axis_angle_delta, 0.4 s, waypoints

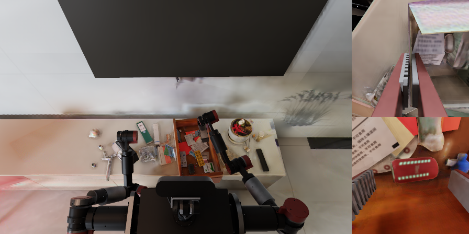R 550 -153 79, 25 -18 -95, 96 15 22, 70. L 384 316 71, 0 0 -100, 70 71 0, 2. Camera -102 19 1236, 57 1 -82, 0 -100 -1

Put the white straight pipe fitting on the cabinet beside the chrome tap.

right position: -0.1 0.1 0.0; rotation: 0.17 0.95 0.25 0.1; gripper: 7.0
left position: 0.1 -0.6 0.0; rotation: 0.00 0.00 -1.00 17.4; gripper: 0.0
